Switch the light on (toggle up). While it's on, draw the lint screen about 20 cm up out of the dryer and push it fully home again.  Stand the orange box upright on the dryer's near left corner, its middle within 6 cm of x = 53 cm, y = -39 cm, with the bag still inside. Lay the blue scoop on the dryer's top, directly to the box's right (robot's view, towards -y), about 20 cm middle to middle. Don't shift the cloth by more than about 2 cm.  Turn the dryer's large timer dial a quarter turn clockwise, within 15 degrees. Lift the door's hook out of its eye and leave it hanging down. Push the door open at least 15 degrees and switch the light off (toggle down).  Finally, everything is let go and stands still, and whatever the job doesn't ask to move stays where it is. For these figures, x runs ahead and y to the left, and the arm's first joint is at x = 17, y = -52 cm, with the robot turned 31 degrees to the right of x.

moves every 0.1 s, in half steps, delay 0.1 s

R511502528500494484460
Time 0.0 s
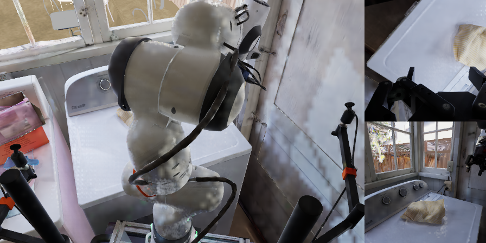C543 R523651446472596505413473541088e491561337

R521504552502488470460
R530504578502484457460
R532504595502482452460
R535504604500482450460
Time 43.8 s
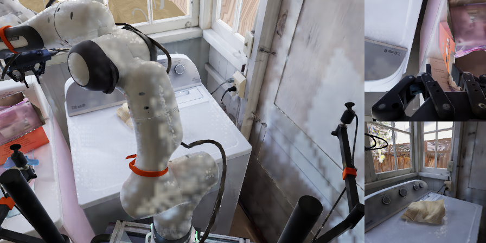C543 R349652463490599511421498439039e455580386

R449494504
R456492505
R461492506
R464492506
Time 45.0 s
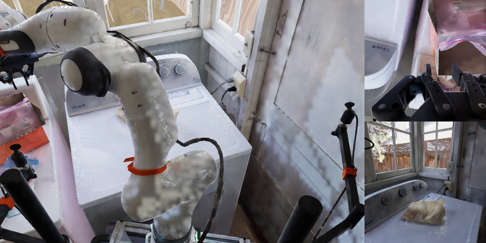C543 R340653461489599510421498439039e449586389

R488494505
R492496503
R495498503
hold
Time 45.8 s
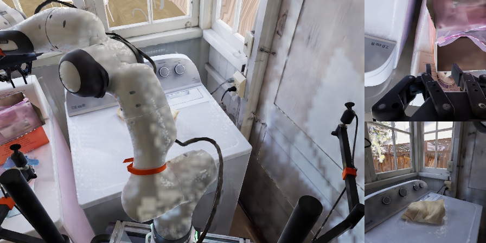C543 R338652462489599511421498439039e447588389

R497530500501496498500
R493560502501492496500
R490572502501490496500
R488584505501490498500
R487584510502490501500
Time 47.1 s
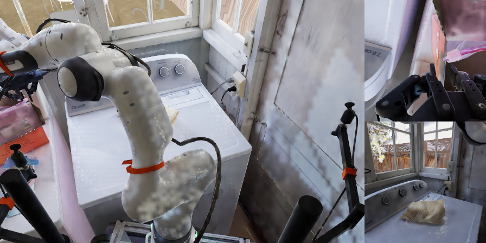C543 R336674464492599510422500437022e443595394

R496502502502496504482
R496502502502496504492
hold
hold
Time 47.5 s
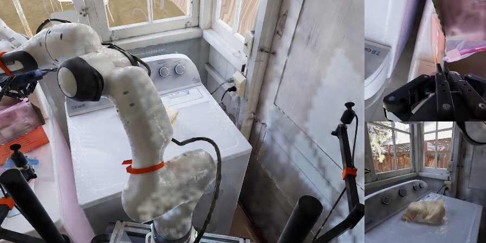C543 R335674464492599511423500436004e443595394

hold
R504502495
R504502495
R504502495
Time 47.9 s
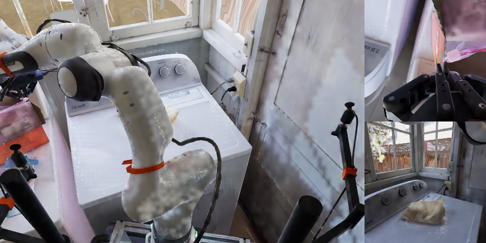C543 R335674464491599512424500436004e443595393

R504502495
R504480495
R504458498
R507430498
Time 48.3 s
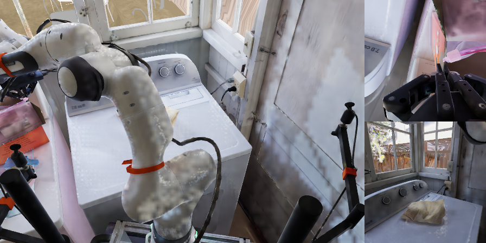C543 R335674464490599512424500435004e443594393

R508402499
R514364499
R517338499
R511368493
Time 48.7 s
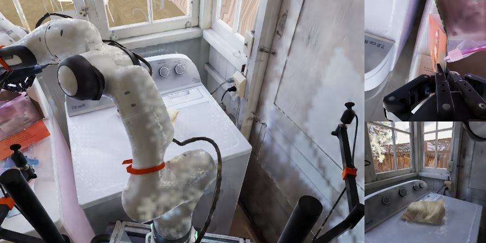C543 R337665466491599513424501435004e444592392

R503410490
R498452487
R495476488
R495482490
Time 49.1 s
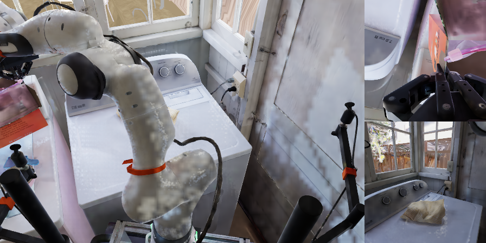C543 R338653465491599513424502435004e445590390

R493480496
R490480502
R492482506
R495488506
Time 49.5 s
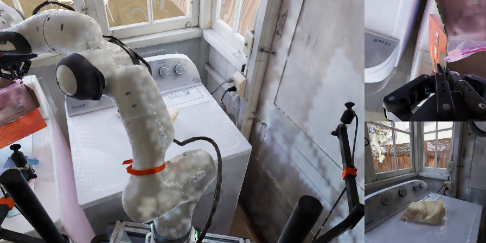C543 R338652464491599511424501435004e444590390

R496496505
hold
hold
hold
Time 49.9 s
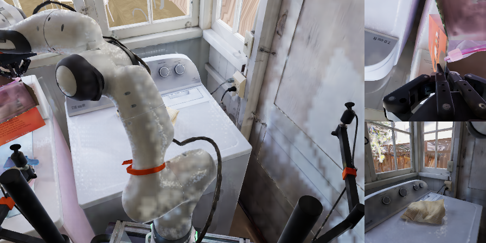C543 R337651465490599511424500436004e444591391

hold
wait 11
R532498490503502500496
R559500480503504500496
R586500471502508501496
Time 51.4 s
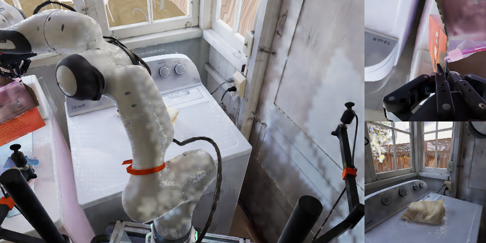C543 R338651465491599511424500435004e445590390

R577500471502508501496
R585502465502508501496
R589506460502510501496
R596508456502510501496
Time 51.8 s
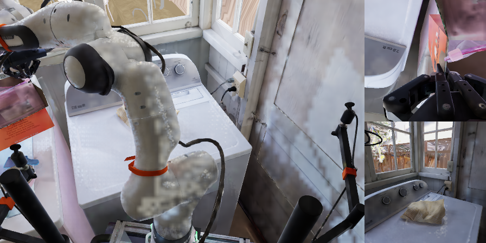C543 R349650462491599511422500437004e453581386

R579508463502510501496
R582506462503510503496
R585504462502510504496
R595504460503510505496
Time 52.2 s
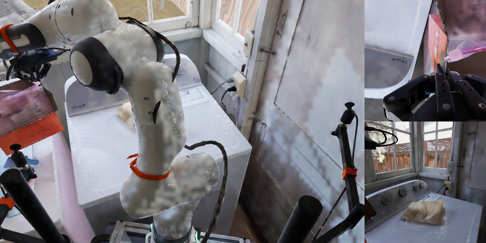C543 R360651458493599510420501440004e461573379

R577502468505508504496
R581500470505506504496
R584500466505506504496
R592502466503508505496
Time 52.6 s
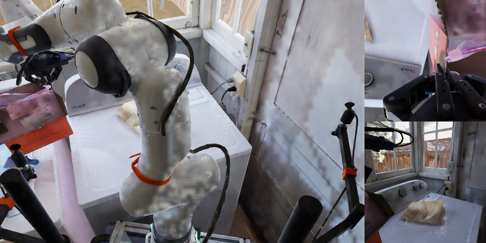C543 R372652453494599511417501444004e468567370

R576500473503506505496
R580498474505506504496
R583498474506506505496
R590498472505508507496
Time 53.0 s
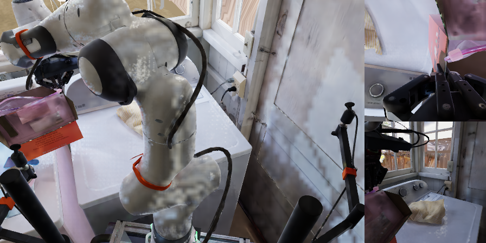C543 R383652449495599510416501447004e473564361

R574496479505506507496
R578494477505506507496
R580494477505506507496
R589496473505508507496
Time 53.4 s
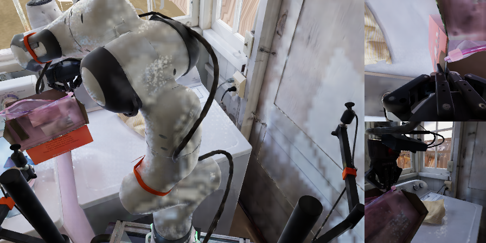C543 R395653445495599510414501449004e477561351

R571496479506506505496
R574494479506506505496
R575494477506506508496
R585496475506508508496
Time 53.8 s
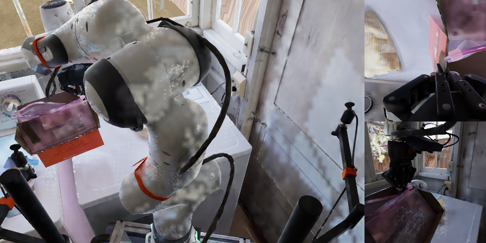C543 R406653441496599511412502452004e481561341

R568494482506506508496
R572494480506506505496
R575494477505506507496
R583496474505508507496
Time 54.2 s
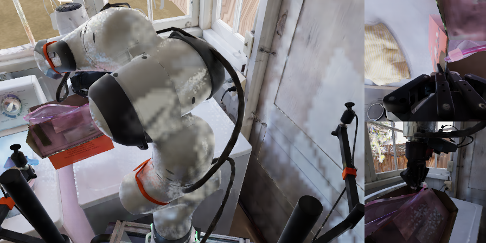C543 R418653437496599511410502456004e485561332

R568494479505506507496
R572492477505506507496
R575492474505506507496
R586494471503506505496
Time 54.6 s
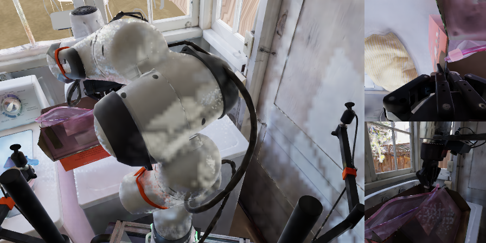C543 R429654434496599512409502459004e489563323

R569494475503504505496
R567506473503504505496
R569520472502506504496
R560524475500504506496
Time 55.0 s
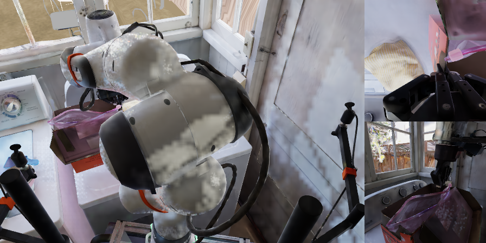C543 R440655431497599513408502462004e492566315

R550542482500502506496
R536556489503500505496
R520544498505500507496
R512548505505500507496
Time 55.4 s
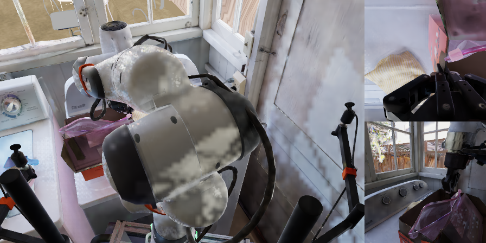C543 R448662426497599512407502464004e494568311

R508544506505500507496
R505540510505500507496
R502536513505500507496
R498532514505500507496
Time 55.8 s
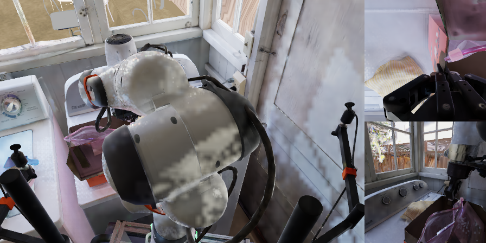C543 R450669425497599512407502464004e494568310

R494520516503498505496
R494518516503498505496
R494522513
R494526513
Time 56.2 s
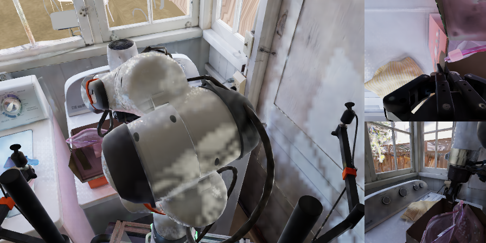C543 R450672426497599514407502464004e494568311

R494530510
R492534509
R492536506
R492532506
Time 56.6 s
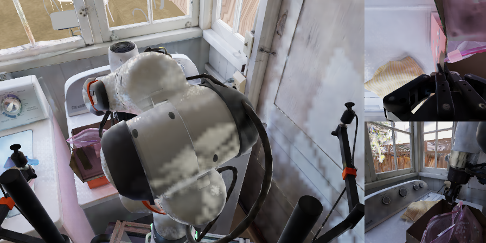C543 R451674426496599515407502464004e493567312

R490526505
R490522505
R490518505
R490518505
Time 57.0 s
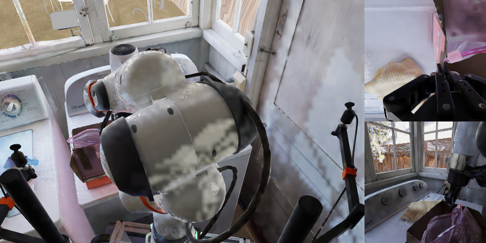C543 R451675426496599514407502464004e493567313

R490518505
R492518503
R493518502
R494518498
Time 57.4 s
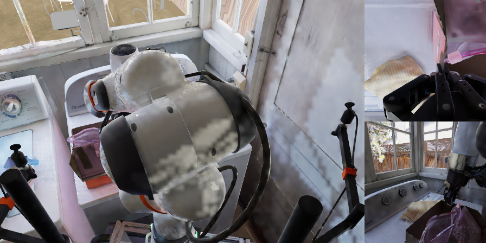C543 R450675427495599516407501464004e493567313

R495518496
R497518495
R497518495
R497510495496500502536
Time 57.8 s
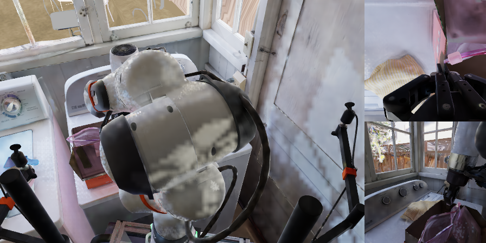C543 R450675428495599516407501464004e493566314

R497500495496500502536
R497500495496500502535
R497494497497500500525
R497444500499500502516
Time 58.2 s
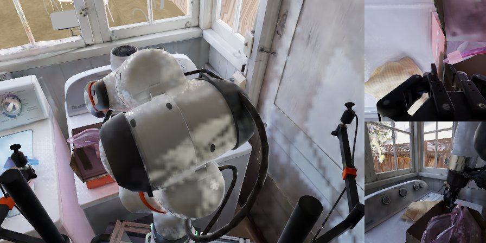C543 R450677427495599514407500464028e493566314

R497396500500500500507
R483360499497496500510
R473342495498494499510
R450374491498484499508
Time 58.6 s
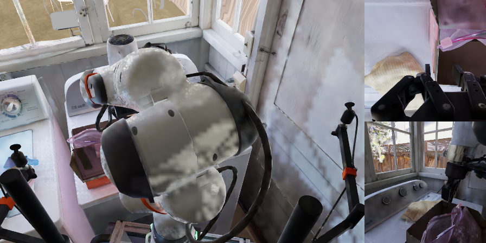C543 R448666428494599514407500463045e493567312

R432412487497476497500
R424448485493470496500
R415470485491470495500
R410480491490470494500
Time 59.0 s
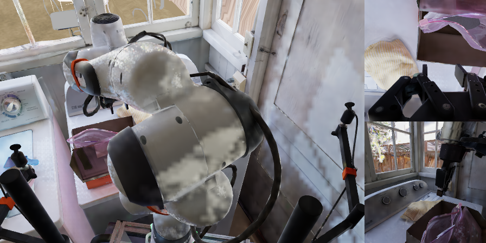C543 R437654427492599515412500452050e495567312

R406482496490468494500
R433482498491478495500
R433482498491478495500
R428480499491476495500
